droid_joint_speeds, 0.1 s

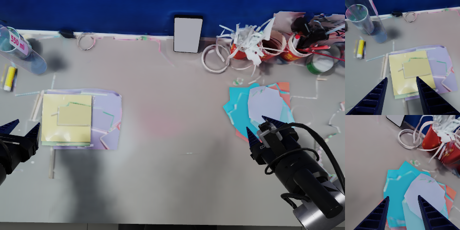R joints 10 -60 22 -126 -25 35 -84, 339 -244 91, 65 32 -69, 60 -77 21, 51. L joints 21 37 20 -137 46 69 87, 319 347 167, 64 -10 -76, -13 -99 2, 52. Camera 286 13 852, 9 -3 -100, 2 -100 3

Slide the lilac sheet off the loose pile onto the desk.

[-0.71, -0.47, 0.41, 0.10, -0.70, 0.43, -0.38, 0.65, -0.05, 0.01, -0.09, 0.17, -0.01, 0.05, -0.01, 0.65]
